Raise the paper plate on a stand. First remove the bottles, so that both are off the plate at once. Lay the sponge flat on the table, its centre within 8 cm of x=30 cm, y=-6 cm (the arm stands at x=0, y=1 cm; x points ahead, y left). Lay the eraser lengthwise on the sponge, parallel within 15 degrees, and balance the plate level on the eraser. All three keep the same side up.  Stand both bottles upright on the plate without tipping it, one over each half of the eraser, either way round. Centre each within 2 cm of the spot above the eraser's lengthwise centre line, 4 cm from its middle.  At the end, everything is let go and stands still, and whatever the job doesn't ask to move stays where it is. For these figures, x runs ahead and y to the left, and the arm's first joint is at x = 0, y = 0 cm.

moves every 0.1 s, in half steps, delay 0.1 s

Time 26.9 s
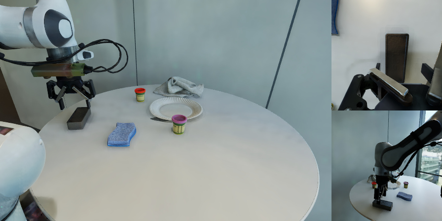C526 R422577400501600501401501486087e429463290

R503500497
R503498495
R502498493
R500496494
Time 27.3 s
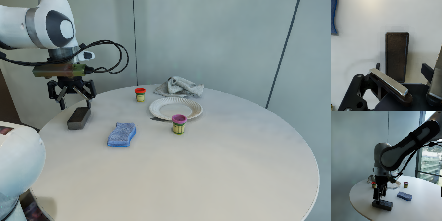C526 R422577401501600500401501487087e430463291

R500496494
R501496496
R501496498
R501496498
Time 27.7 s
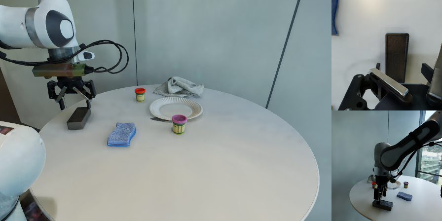C526 R422577400501600500401501486087e430463291

R507504496
R511512495
R513526494
R515540493
R511546497
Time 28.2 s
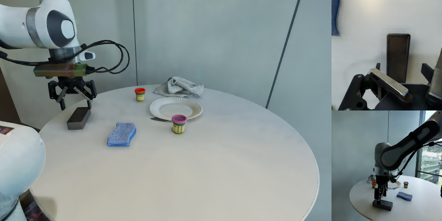C526 R423577400500600499401500486087e430463291

R509550502
R506540506504500499460
R507532508504500499460
R507522508504500499460
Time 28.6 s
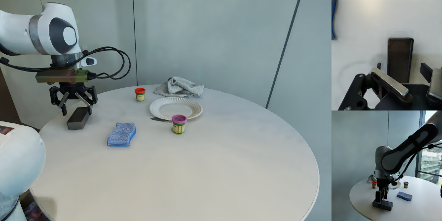C526 R423582398500600498401500486079e430463292

R507518508504500501460
R505516509506500500460
R505514509506500500460
R506494506504500499460
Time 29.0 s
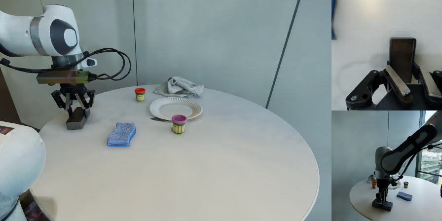C526 R423582399500600498401500486047e430463293

R509474502502500499460
R529458487502504499460
R549440477502508499490
R586434451500512500490
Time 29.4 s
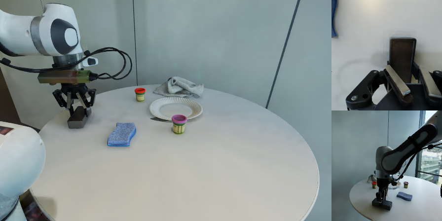C526 R425581400500600500401500487047e430463291

R615436430499516498490
R637446413499520498490
R644460402499522496490
R641470399497522497490
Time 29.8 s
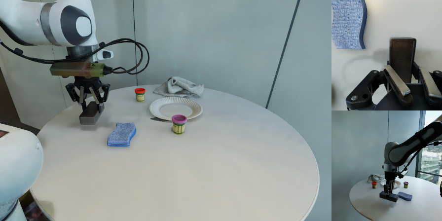C526 R441574393499600501400499496047e430464282

R633476401497520497490
R614484413497518497490
R596490425497514497490
R566500442496510495490
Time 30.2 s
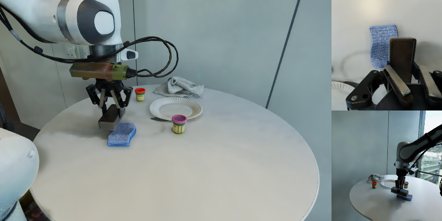C526 R462572382498600502400498507047e429466273

R544506458494506495490
R522504470494502495490
R513500481496500495490
R511496486
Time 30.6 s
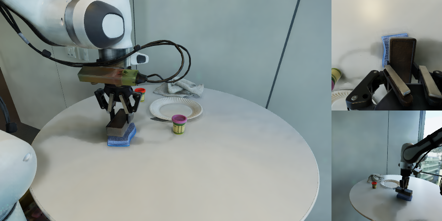C526 R468573377498600501401498511047e428467271

R511494488
R511492488
R511492488
R507492489
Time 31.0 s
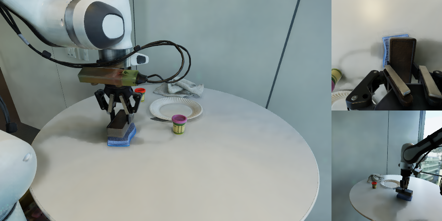C526 R468573376499600500401499510047e428467270

R503494491
R500496492
R498498492
R497498497
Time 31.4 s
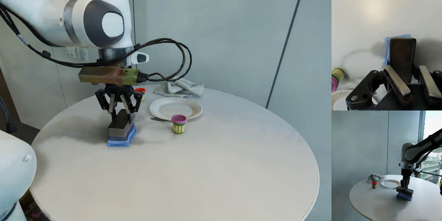C526 R469573376501600501400500510047e428467269

hold
hold
hold
hold
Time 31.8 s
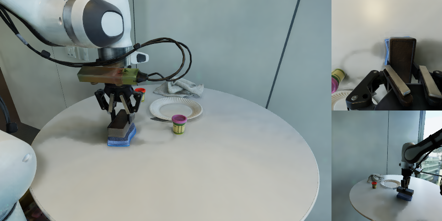C526 R469572375500600500400500510047e428468269

R500516500500498500490
R500532500
R500540500
R502544506
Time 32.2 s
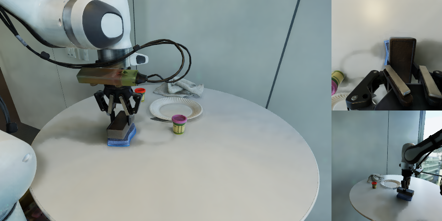C526 R469574374500600499400500510047e428467269

R505534509502496499523
R508524512502498499523
R510516512504498499523
R510512512504498501516
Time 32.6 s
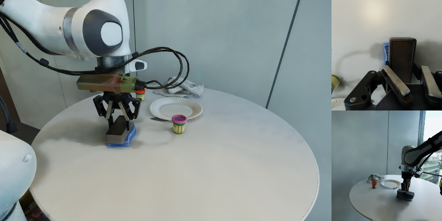C526 R468578373500600498400500509058e428467270

R510480512504498501507
R508450512
R511426530503498495500
R513410542501496489500
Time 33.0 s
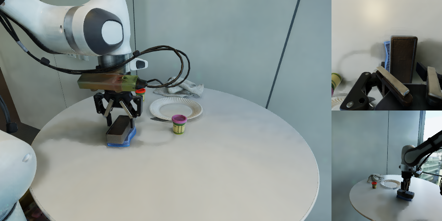C526 R469576374501600499400501510070e428467270

R514422567498496473491
R518444587496496459491
R522474613492496440482
R527498638491496428489
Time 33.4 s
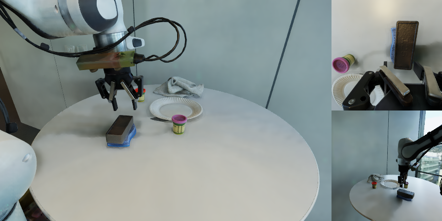C526 R472564383516599501402516508059e426466273

R533518664493496421481
R536532681492496419490
R536542679494496425478
R533550672493496429487
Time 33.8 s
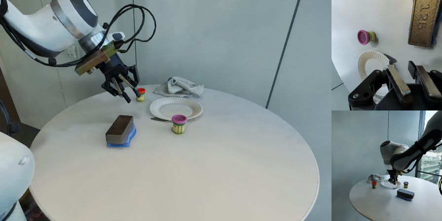C526 R477563402557582499418557504038e425463292

R530558648493500444489
R525562630495502456500
R516562595496502472500
R510558566497502484500
